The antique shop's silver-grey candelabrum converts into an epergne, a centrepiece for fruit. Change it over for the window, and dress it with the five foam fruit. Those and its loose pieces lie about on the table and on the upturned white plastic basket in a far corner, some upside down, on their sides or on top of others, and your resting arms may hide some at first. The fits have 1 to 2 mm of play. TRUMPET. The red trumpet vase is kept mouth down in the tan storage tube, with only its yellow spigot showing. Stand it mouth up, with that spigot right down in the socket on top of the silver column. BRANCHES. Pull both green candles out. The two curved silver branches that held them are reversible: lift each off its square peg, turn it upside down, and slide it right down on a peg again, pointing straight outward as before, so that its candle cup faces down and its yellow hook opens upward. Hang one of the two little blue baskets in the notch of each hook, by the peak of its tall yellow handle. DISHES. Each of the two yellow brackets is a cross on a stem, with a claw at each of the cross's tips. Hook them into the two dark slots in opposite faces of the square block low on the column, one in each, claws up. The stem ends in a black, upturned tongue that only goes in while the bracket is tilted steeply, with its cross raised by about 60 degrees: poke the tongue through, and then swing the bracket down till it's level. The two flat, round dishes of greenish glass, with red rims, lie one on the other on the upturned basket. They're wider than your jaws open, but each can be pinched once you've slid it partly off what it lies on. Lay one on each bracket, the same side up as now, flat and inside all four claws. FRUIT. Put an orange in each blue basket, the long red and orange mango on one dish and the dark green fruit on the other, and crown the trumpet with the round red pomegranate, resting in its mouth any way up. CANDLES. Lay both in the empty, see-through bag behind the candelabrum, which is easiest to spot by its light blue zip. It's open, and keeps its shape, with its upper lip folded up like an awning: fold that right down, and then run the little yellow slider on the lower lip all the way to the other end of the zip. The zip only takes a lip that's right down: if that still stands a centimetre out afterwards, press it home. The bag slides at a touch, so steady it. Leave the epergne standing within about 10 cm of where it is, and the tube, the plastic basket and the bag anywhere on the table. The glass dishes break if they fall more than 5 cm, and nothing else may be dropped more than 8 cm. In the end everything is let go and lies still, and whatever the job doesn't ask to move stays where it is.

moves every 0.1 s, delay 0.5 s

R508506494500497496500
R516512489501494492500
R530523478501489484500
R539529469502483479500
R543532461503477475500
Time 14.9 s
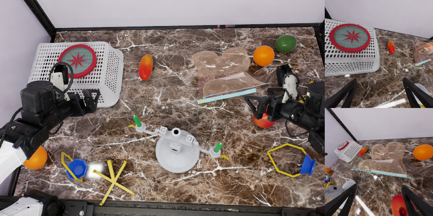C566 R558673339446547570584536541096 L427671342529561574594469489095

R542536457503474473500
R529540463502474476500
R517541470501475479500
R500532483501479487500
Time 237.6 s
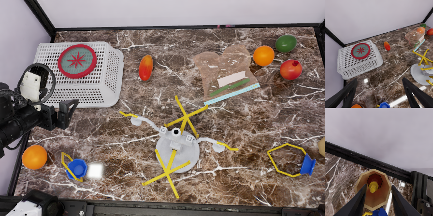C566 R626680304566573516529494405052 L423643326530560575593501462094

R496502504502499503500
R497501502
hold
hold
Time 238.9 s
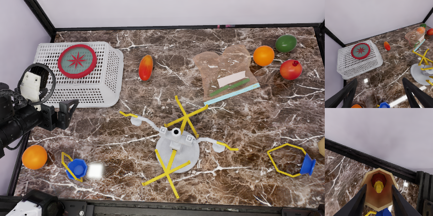C566 R625681307563575520531499405052 L423643326530560574593501462094

R501500500500501499491
R501500500500501499492
hold
hold
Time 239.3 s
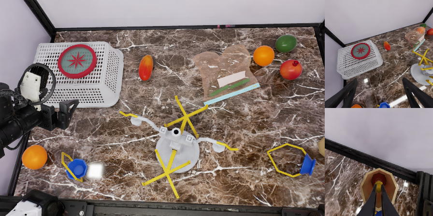C566 R625681307563575520531499405009 L423643326530560574593501462094

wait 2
R501487499
R501474499
R501461499
R501452501
R501452499
R501454497
R501454496
R501454496
R501454496
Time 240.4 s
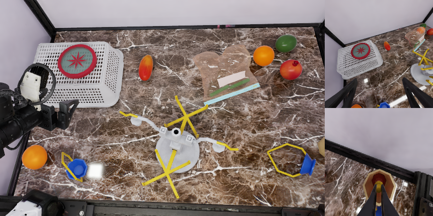C566 R625675307563575520531499405009 L423643326530560574593501462094

R501455496
R501468496
R501481495
R501492495
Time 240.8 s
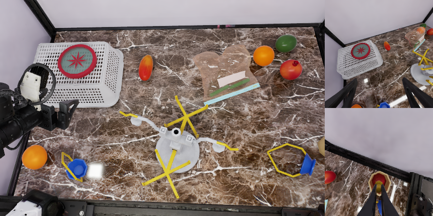C566 R625661308563575520531500405009 L423643326530560574593501462094

R500495496
R500494498
R500494499
R500494500
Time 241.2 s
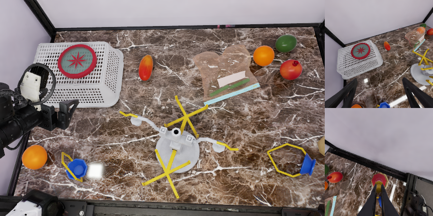C566 R625650308563575520531500405009 L423643326530560574593501462094

R500495501
R500497501
hold
hold
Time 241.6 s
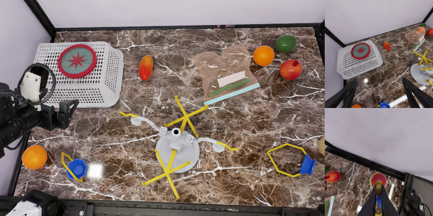C566 R625650307564575519531498405009 L423643326530560574593501462094

hold
R493498505500492501491 L509496496500501493460
R487495509499485503491 L518491492499502486460
R474489517499471503491 L535483485499503473460
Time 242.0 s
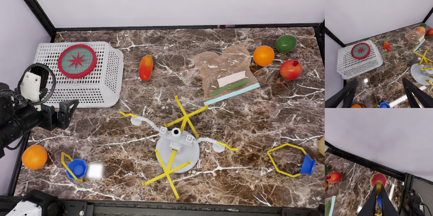C566 R625648307564574519530499405009 L423643326530560574593501462094

R463483523500460505491 L548473479500504461484
R454478526502452504491 L556466475500505453490
R450474527503448503491 L558461475499504449500
R448471525505447500491 L558457477498504447500
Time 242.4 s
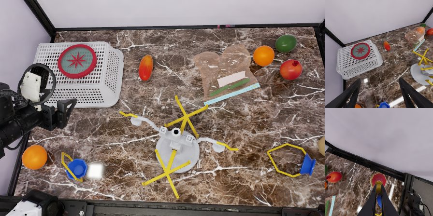C566 R625648307564574520532498405009 L424643325531560574592499462068

R446469524507446497491 L558456479498503446500
R442467523510445495491 L555454481498501446500
R440464522513445494491 L552449483498499445500
R437463523515445493491 L548444485498498443500
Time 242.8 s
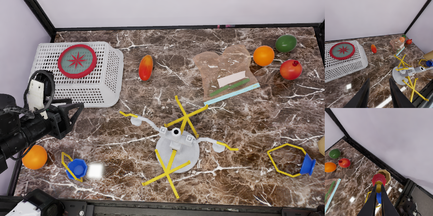C566 R616644312553576538561496421010 L437640318551550570586471457040

R434462523517446493491 L545440487498496442500
R430462523519445493491 L541440489498496442500
R428461523520445493491 L538442490497496444500
R424462522522445494491 L531441496498496448500
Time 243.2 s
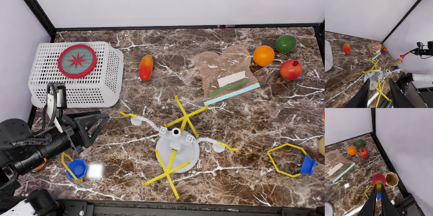C566 R603637317532573560591494458010 L458634307575527561561436453040

R421462521523445494491 L526437501498496451500
R417463518526445495491 L513440509500496461500
R416464514527445495491 L504442512501496470500
R417461507531445496491 L493447509502497477500
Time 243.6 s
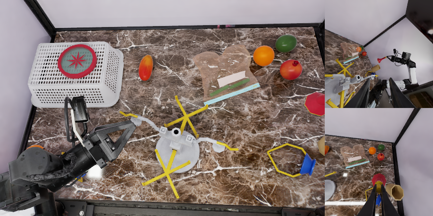C566 R588630322506566574599488503010 L477627298582495557526414456040

R419461501533446497491 L489457506502498483500
R422461494536447498491 L491472504501499489500
R425462488538448499491 L493480504500499493500
R428465481540449499491 L494482504500499494500
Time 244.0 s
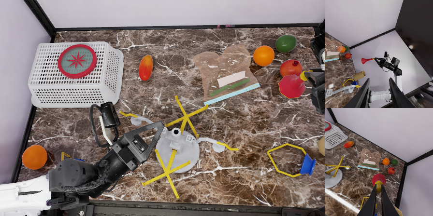C566 R570626328476558577586476545010 L491622298576475559500408460040

R432467476541451500491 L494482504501499494500
R437469470543452501491 L495484504501499495500
R441469466544453503491 L496489503501499497500
R447469461546454504491 L498495501
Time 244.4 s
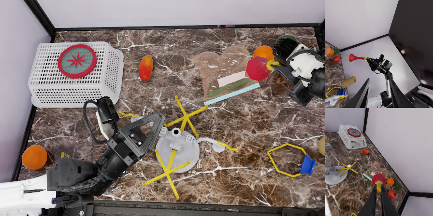C566 R550620330445545570557458571010 L491614298572465560489409460040

R451470457547455506491
R457473452548456508491
R463476449548457509491
R469479447549458511491
